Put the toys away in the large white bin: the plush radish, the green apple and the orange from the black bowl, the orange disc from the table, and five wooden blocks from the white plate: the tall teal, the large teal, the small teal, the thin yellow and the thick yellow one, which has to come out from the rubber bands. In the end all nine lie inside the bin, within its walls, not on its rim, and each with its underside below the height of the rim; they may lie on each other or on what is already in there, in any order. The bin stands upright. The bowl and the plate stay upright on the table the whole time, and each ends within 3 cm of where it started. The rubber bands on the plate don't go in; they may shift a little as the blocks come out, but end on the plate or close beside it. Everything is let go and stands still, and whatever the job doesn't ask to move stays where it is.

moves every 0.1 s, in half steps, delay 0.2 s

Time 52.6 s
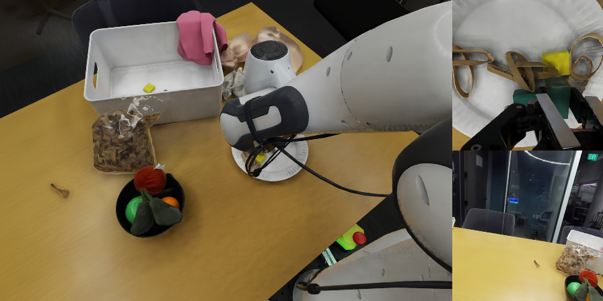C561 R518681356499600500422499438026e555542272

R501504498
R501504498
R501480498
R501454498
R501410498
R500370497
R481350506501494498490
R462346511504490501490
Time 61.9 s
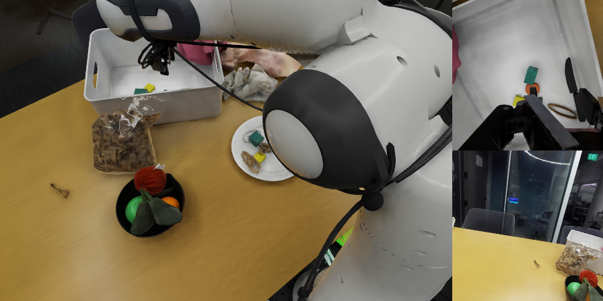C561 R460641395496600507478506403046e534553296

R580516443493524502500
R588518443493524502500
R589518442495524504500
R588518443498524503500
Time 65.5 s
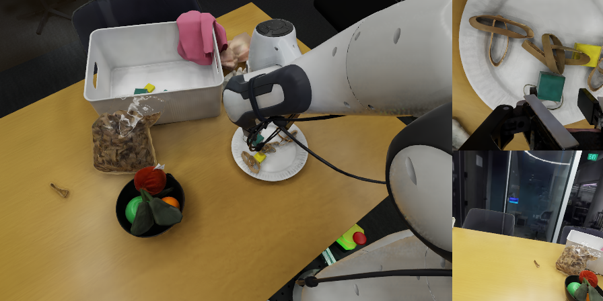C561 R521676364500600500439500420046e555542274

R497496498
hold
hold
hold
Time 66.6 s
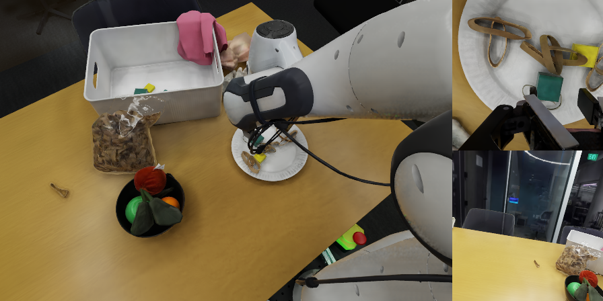C561 R521676364500600501438500421046e555542273

R496580512499514502500
R494568511497506500500
R494550511
R493528510
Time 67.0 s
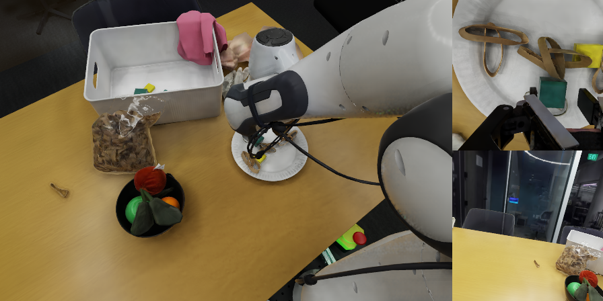C561 R522681364500600501432501427046e553542276

R493512512
R492504514
R492504514
R492506511499502502460
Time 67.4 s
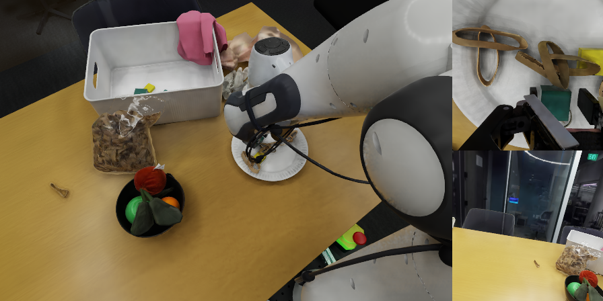C561 R522686364501600500431500427046e552543280

R494508508499502502460
R495508504499502502460
R496508502499502502470
R497508500499500502470
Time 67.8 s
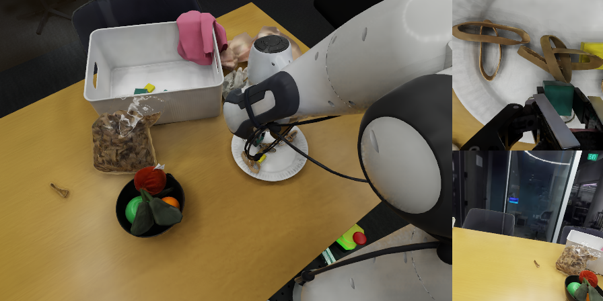C561 R521685365500600500431500428031e552544281

R498508499500500500470
R498508499
R498508499
R498508499
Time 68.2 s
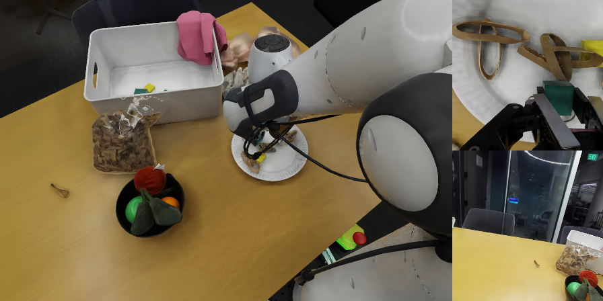C561 R521685365500600500430500428031e551544281

R498508499
R498482499
R498458499
R498414499
R498374496
R478344506500508500490
R461332516500518500490
R444340525501532498490
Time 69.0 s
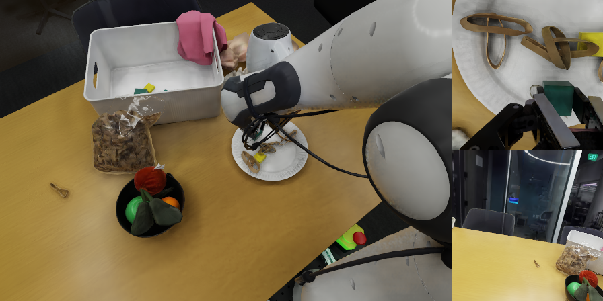C561 R520678368500600499430499429031e552543278

R433354532501542498490
R428372539500550500490
R428382543498552499490
R430408547497552500490
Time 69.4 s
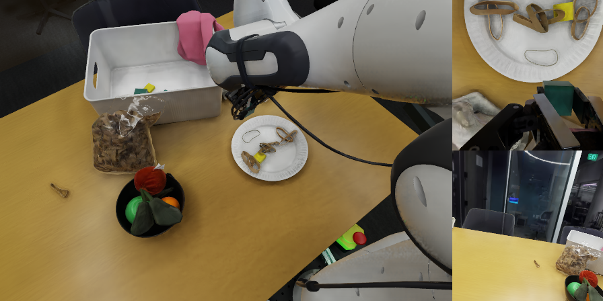C561 R511655373500600501419500441031e554542272

R430432553496552499490
R450462540496538499490
R449482542497538498490
R444490545497542498490
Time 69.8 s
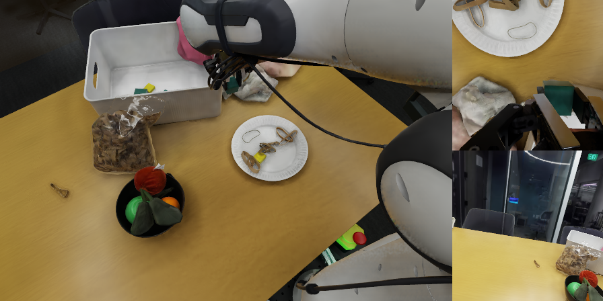C561 R501642380499600502406499465031e552542275

R434488548497550498490
R428484553497552498490
R425486556497554498490
R426490559497554498490
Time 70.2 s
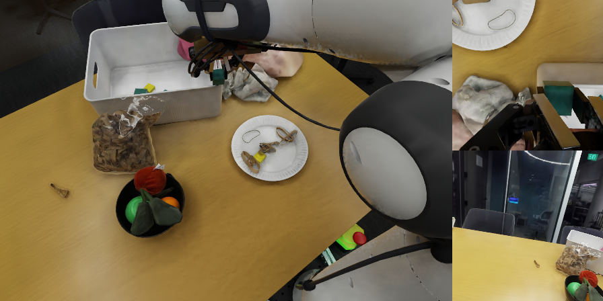C561 R491642387499600501401499487031e547545284

R432506557498550496490
R438522553498546496490
R451542546498538496490
R462556537498532496490
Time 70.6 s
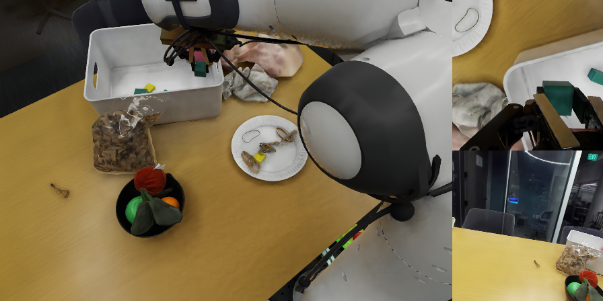C561 R480644395498600500401498514031e541550294

R470564533501528496490
R473566532502524497490
R474564531505522496490
R477566530505520496490
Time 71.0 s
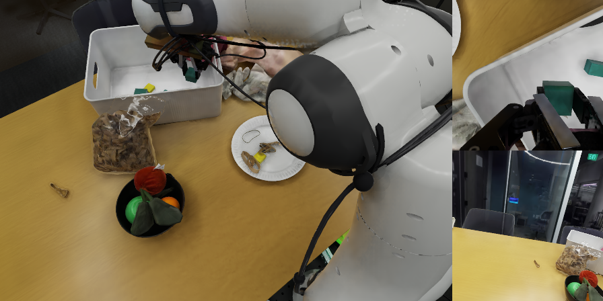C561 R473655400499600498405499531031e535557302

R477566530505518496490
R480564530505516496490
R488538526505510496490
R492530524505506496490
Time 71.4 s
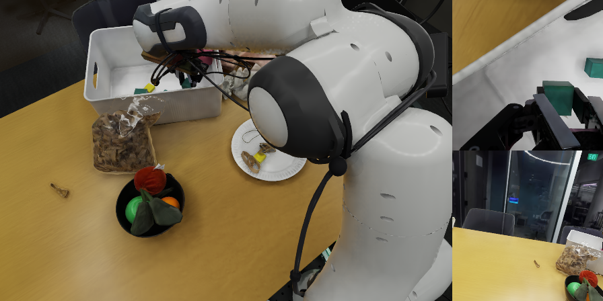C561 R469669402498600498409499541031e531562308

R494522521505502496490
R497518518505500496490
R498516516505500496490
R496512515505500496490
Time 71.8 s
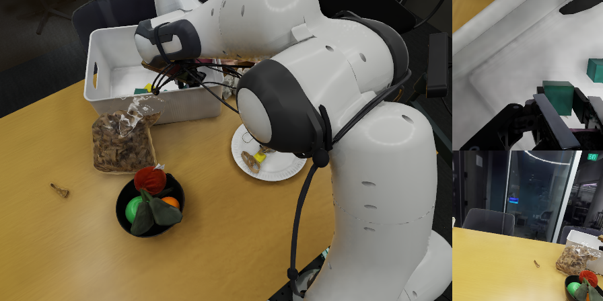C561 R467678404499600497410500544031e528567312

R499504514505500496490
R499498514505500496490
R500496513507500498490
R503496512507500498490
